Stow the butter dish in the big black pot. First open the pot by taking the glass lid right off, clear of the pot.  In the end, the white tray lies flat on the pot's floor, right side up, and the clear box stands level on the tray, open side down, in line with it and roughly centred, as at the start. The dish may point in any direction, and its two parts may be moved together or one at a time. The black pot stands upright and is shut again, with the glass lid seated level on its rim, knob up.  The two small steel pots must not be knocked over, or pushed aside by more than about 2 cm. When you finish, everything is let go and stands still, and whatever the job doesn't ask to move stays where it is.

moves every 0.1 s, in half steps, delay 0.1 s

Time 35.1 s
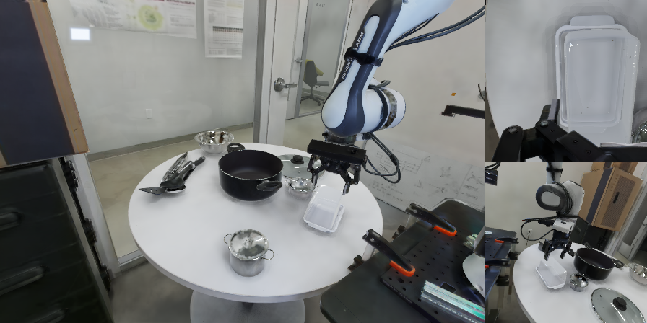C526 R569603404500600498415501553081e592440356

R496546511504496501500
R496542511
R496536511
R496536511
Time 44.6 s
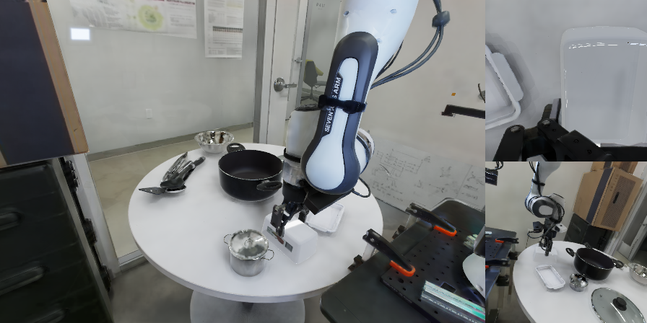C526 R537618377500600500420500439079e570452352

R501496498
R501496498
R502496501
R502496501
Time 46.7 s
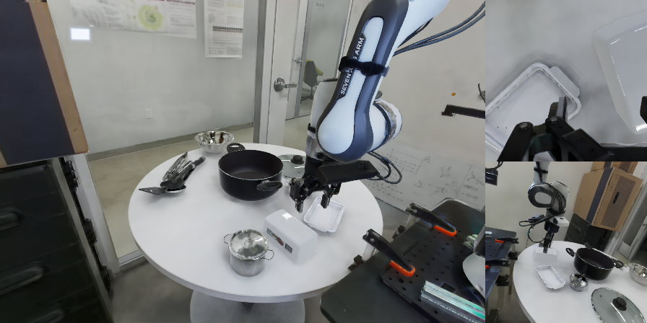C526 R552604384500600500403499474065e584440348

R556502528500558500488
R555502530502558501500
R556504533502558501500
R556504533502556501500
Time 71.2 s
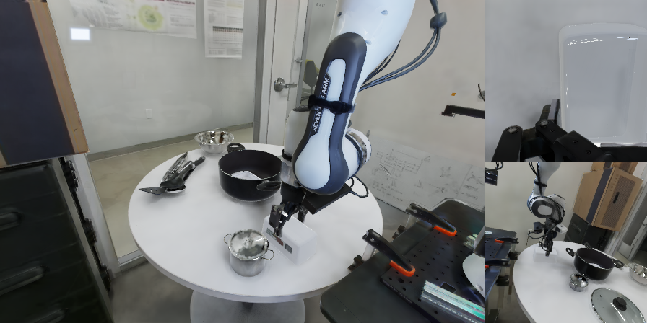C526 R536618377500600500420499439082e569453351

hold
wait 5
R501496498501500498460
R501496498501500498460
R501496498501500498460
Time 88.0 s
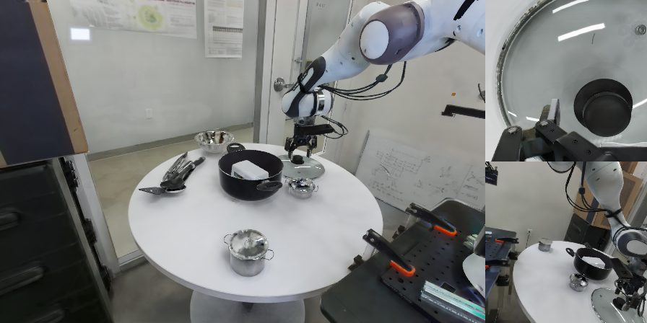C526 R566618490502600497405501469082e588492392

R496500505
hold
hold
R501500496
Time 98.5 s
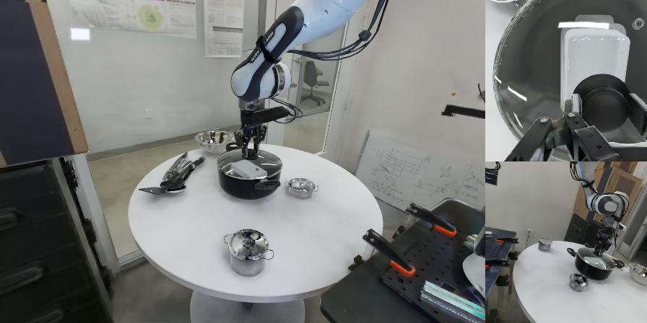C526 R510593450502600500423502436045e571467369

R502500494
R501500496
R501500496
R501500496
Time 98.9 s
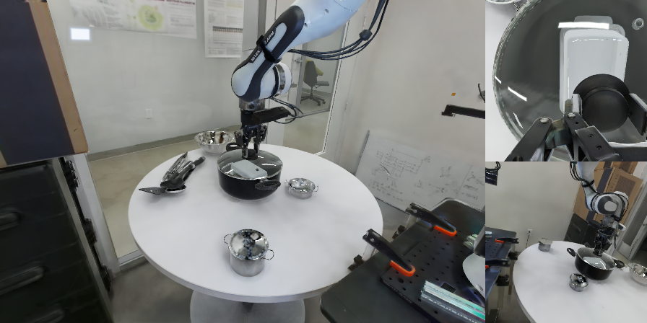C526 R510593449502600500423501436045e571466369

R501500496
R501500496
R501500496
R501500496
R501500496
R501500496
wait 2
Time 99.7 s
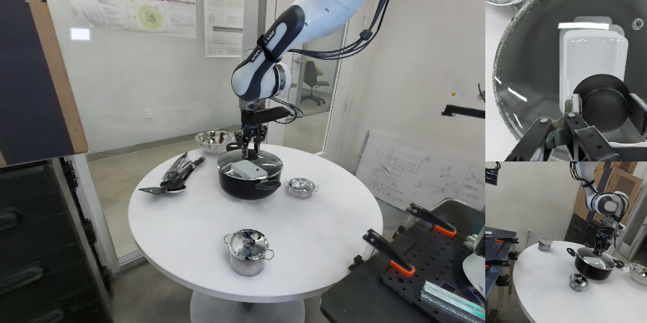C526 R510593449502600499423501436045e572466369

hold
hold
hold
R499500502500500500537
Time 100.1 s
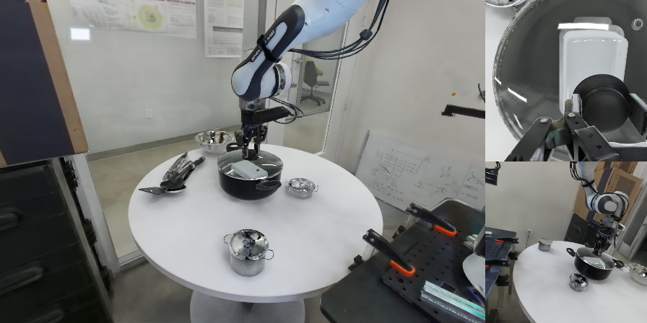C526 R510593449502600499423501436045e572466369

R499500502500500500537
R499500502500500500537
R499502504502500501530
R498504506502500501521
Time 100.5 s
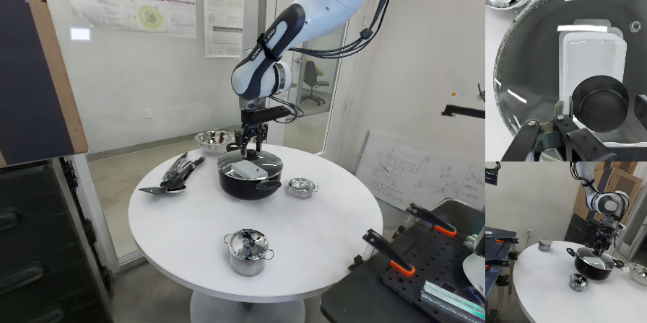C526 R510592448503600498423501436065e572466369

R499508504502500501512
R499508504
R499508504
R499508504
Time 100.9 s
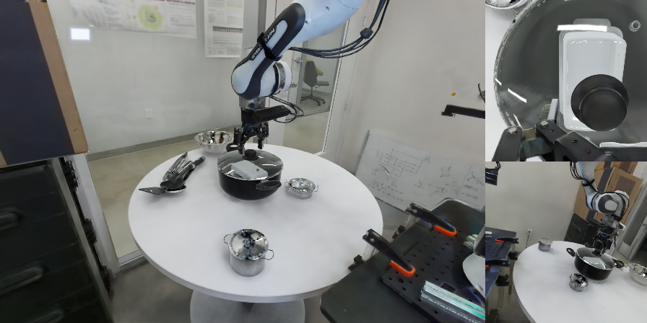C526 R510592448503600498423501436082e572466369

R498508506
R498506506
R498506506
R496506505
R498504506
R499484504
R499464504
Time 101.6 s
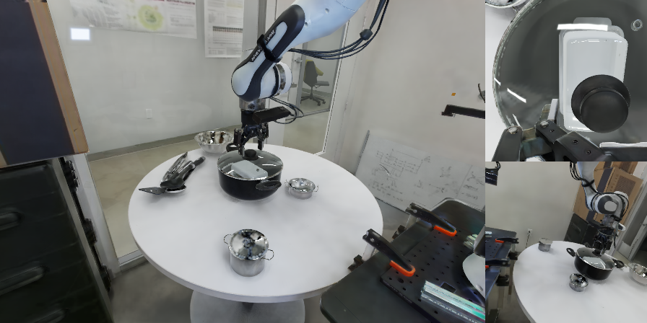C526 R510593449502600499423501436082e572466369

R497430503
R497398501
R501376498
R505368493
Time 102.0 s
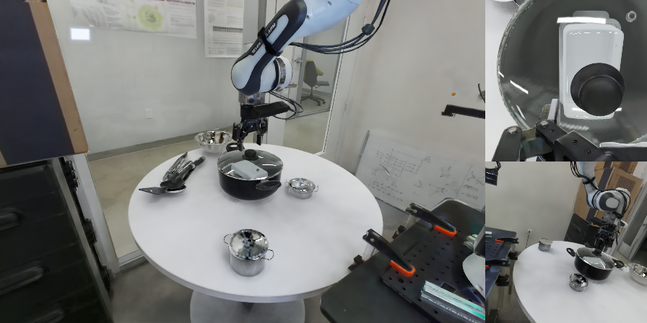C526 R509587450500600500423501436082e573463368

R510384491
R513406490498498495500
R513440488498498495500
R515468489497498492500
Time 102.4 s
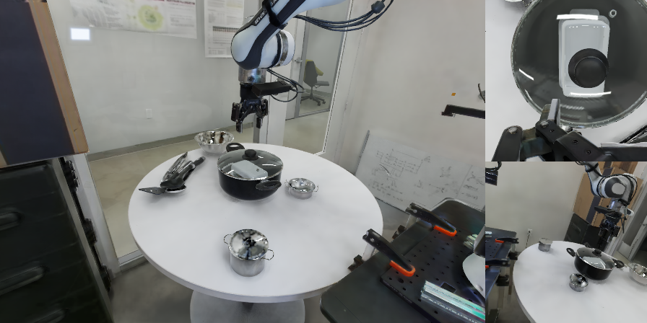C526 R508571451499600500423499436082e576457365

R515484489497500492500
R515490489497500492500
R514488491498500493500
R514488491498500493500
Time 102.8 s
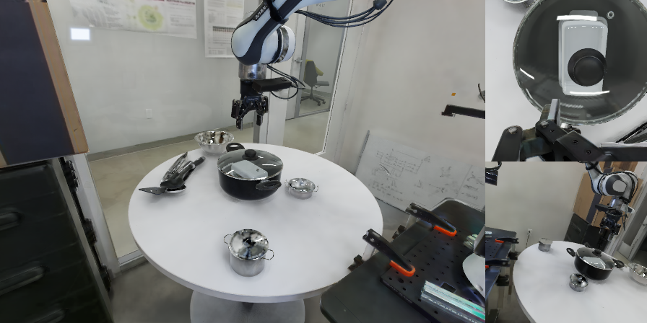C526 R508570450499600500423499436082e577456364

R513488494498500493500
R510488497
R504490500
R502494501
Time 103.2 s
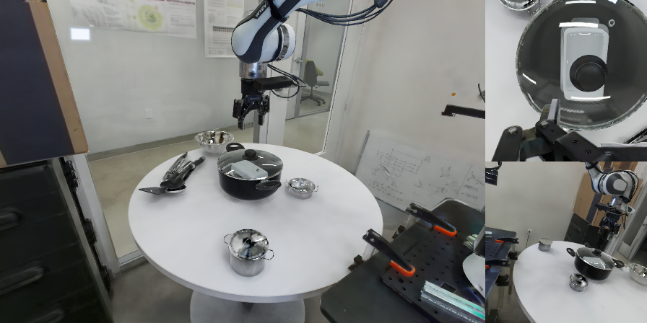C526 R510569449502600498424500435082e577455364

hold
hold
hold
hold
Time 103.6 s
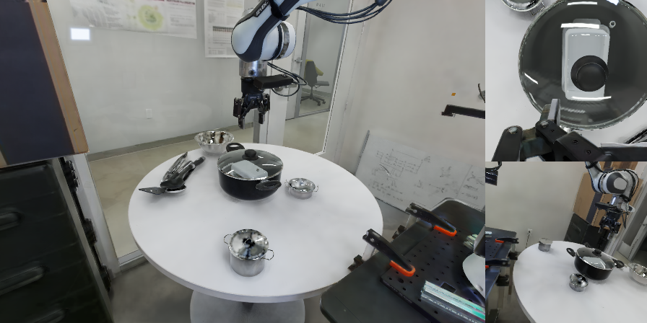C526 R510568449502600499424501435082e577455364

hold
hold
hold
hold
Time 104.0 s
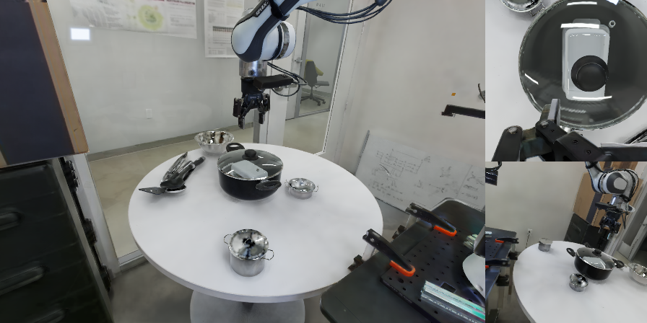C526 R510568449503600499423501436082e577455364

hold
hold
hold
hold
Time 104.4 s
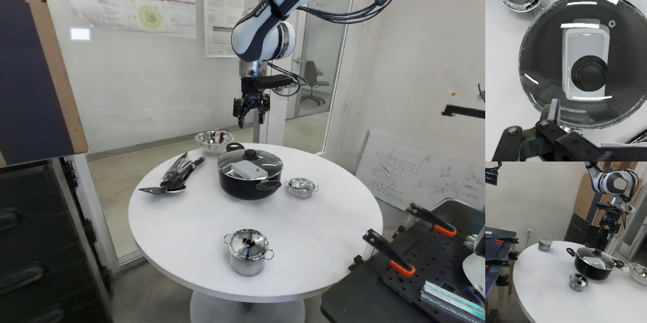C526 R510568449503600499423501436082e577455364

hold
hold
hold
hold
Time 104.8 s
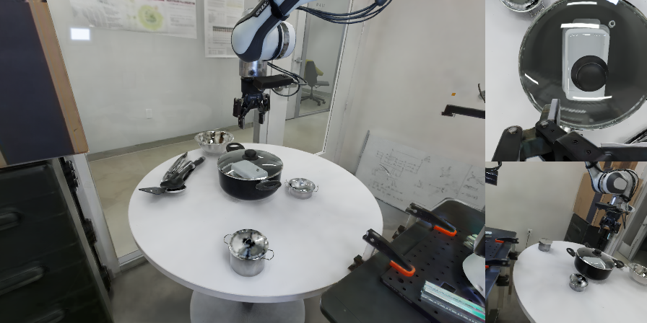C526 R510568449503600499423501436082e577455364

done
